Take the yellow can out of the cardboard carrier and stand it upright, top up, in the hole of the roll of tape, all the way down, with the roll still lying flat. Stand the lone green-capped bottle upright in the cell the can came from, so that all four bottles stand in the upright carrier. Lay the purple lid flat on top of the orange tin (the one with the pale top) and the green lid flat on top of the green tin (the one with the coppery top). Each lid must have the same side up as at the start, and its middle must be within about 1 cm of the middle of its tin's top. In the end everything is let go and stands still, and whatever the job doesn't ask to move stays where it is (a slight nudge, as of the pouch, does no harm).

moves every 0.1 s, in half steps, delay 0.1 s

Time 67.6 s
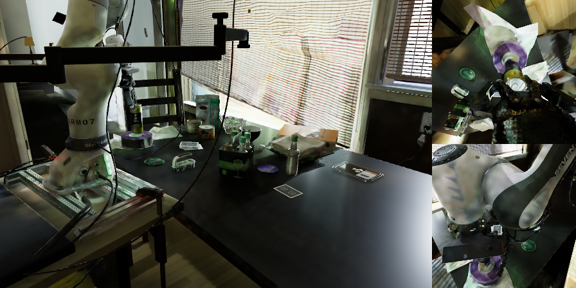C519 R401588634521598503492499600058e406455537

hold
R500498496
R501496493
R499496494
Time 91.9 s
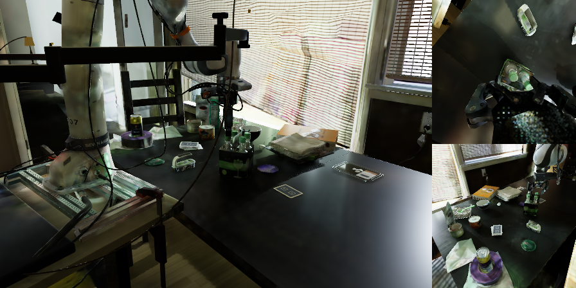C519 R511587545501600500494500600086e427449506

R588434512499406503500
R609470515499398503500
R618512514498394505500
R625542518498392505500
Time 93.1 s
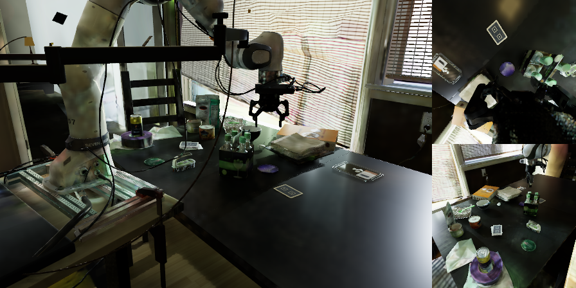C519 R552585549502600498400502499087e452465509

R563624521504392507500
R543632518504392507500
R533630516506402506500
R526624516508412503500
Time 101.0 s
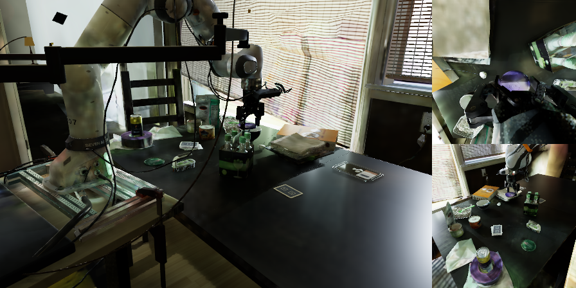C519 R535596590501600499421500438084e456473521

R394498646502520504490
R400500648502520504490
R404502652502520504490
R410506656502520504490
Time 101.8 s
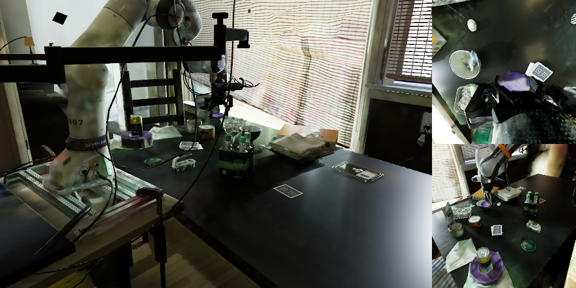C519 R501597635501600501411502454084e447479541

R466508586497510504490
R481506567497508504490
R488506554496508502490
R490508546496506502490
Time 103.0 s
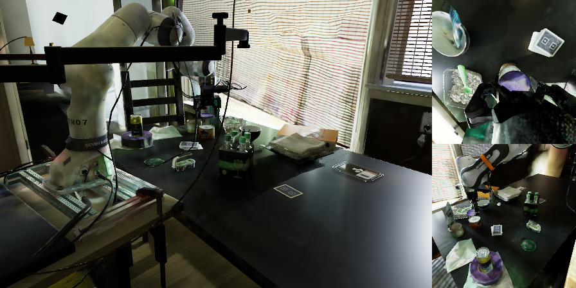C519 R488603657500600501408501461084e443493554

R507498505
R506498503
R504498503
R504500503
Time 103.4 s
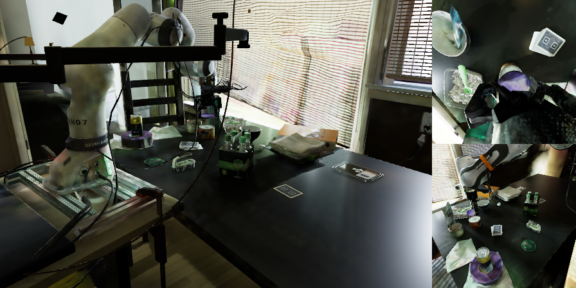C519 R489603657500600501408501461084e443494555

R502502504
hold
hold
hold
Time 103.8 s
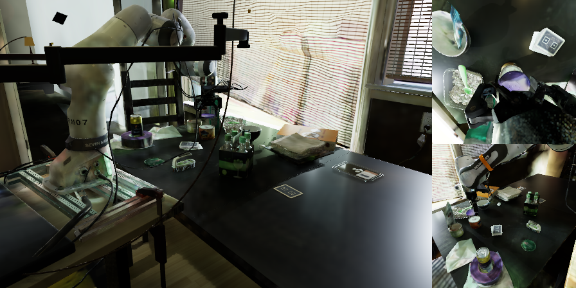C519 R489603658500600500408500461084e443495556

hold
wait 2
R502518499
R504540500
R504560500
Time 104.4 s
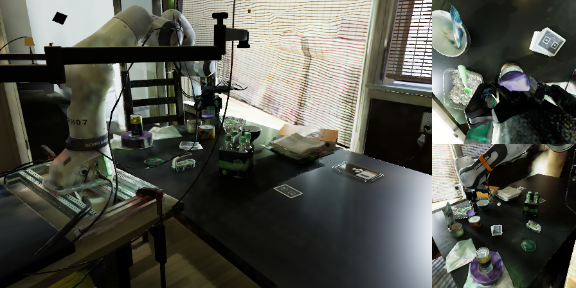C519 R490604657500600499408500461084e443496556

R506574503
R505566504
R503554505
R502532508506500499490
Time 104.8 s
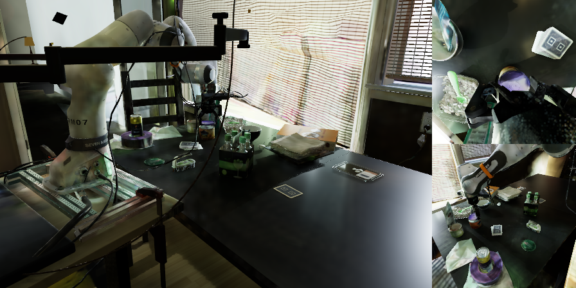C519 R489614656499600497408498461084e444500557

R503514510506500499490
R503502510
R503498510
R502498508
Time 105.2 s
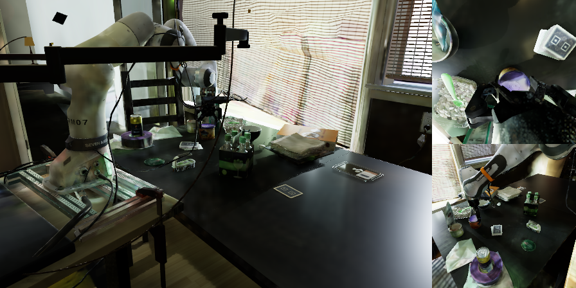C519 R489617656499600498408498461084e444502558

R502500508
R500500504
hold
hold
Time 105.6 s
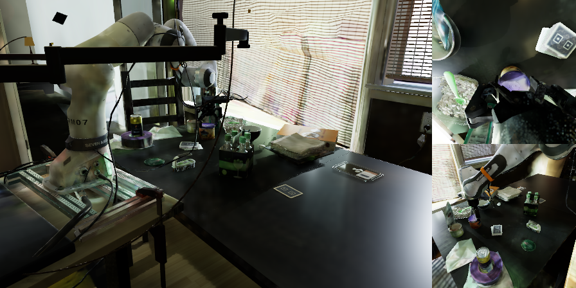C519 R490616657500600500408500461084e444502558

R498504496
R497504495
R498502496
hold
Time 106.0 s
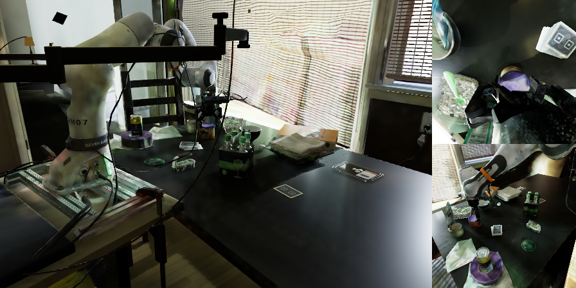C519 R490617657500600500408500461084e444502558

hold
hold
hold
hold
hold
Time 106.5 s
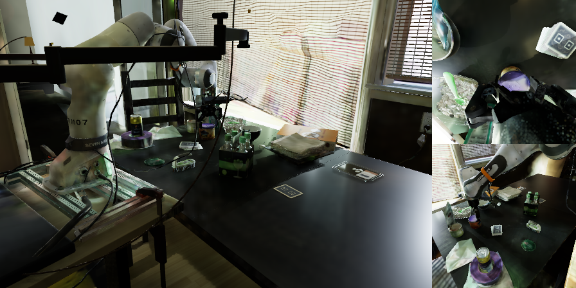C519 R490617657500600500408500462084e444502557

hold
R497498499500500500514
hold
R497496499
R497496499
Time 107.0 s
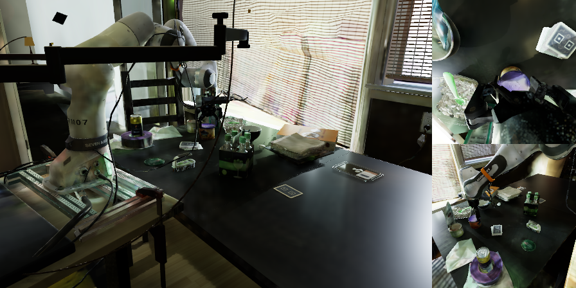C519 R490617657500600500408500462087e445502557

R501486493
R502476487
R502456483
R500440479
R489430470
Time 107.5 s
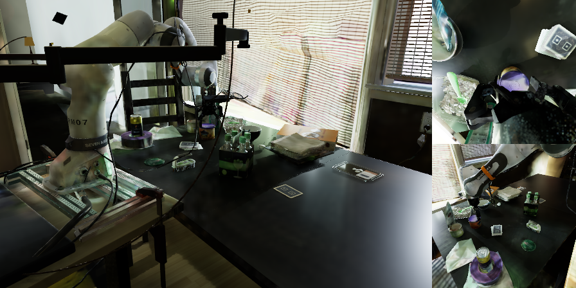C519 R491614656501600500408501462088e444499556

R477426460499498503500
R456438433500498504500
R441450409502496504500
R421472376
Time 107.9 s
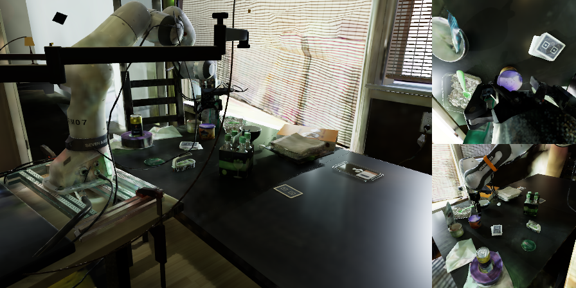C519 R489605652501600501408501461088e444489552

R407488350502496504500
R396496333
R391496324502498504500
R390494323504498503500
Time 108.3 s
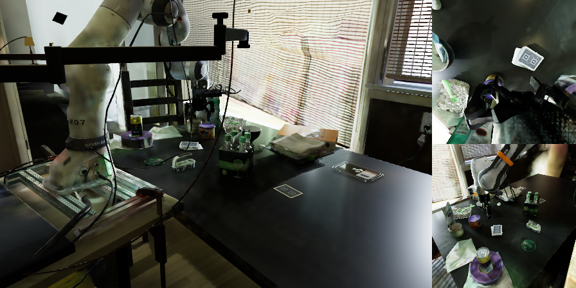C519 R478605634499600502409500458088e440474542

R392490326504498503500
R396488329505498502500
R401488333505496502500
R403486338504496500500
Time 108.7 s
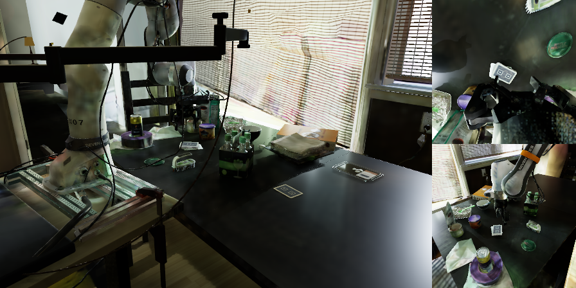C519 R462607609497600504410499457088e434461530

R407486341506496499500
R415486357506496499500
R425486367505496497500
R443490392504496495500
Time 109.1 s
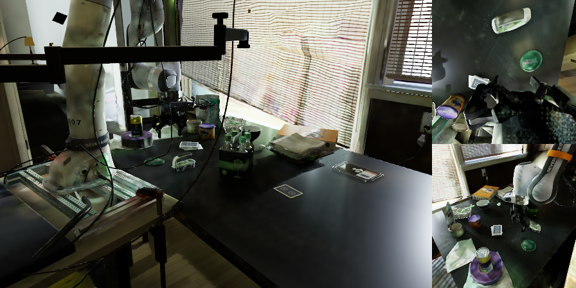C519 R446609586494600506410497456088e425452521

R455494411504496495500
R472500442504496495500
R484506465504496495500
R495510487
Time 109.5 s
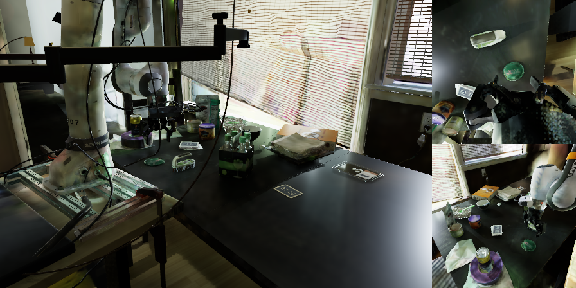C519 R438610570495600506411498455088e419448516

R501514497
R502518508
R500522513
R498526517
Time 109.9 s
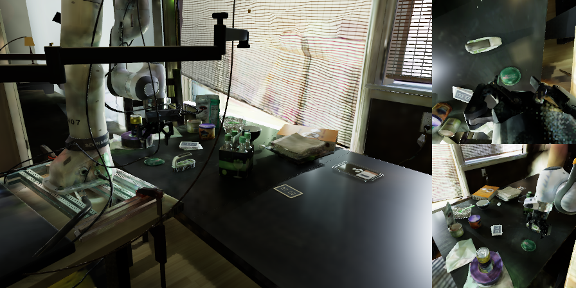C519 R437612565496600507412500453088e419449517

R497528520
R500522522
R501514524
R504508525
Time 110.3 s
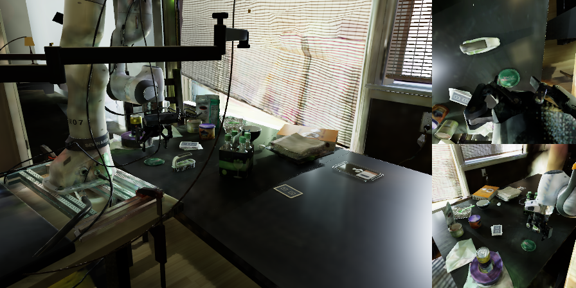C519 R436615564496600507412500453088e421450520

R508504528
R508504528
R508504528
R507504526
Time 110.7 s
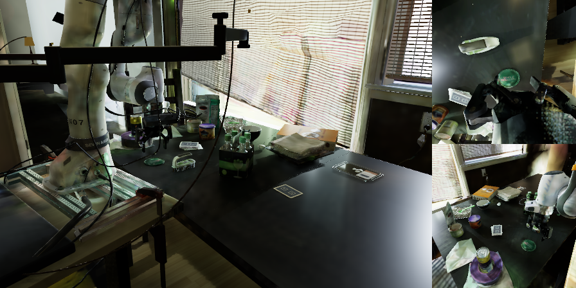C519 R436615565496600507412500453088e422451521

R506504520
R504504512
R502502504
hold
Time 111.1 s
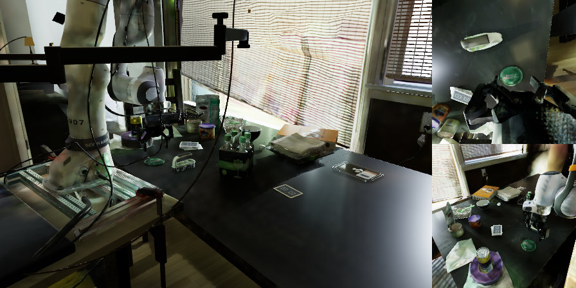C519 R436616568496600508411501453088e423451522

hold
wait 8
R501508497
R501518497
R500530496
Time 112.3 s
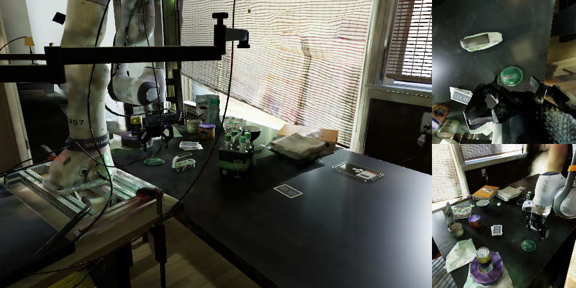C519 R437616567496600508411500454088e423452522

R497542499
R497550504
R499556507
R502560508
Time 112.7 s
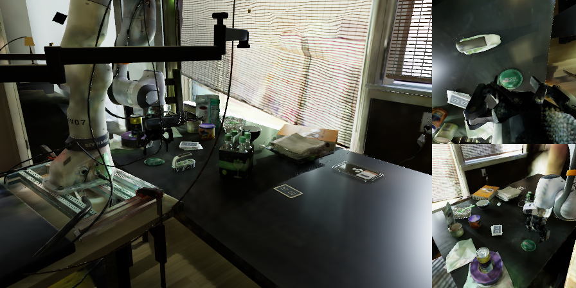C519 R436620566496600507411500454088e425454526

R505560509
R505558509
R506556508
R507546510
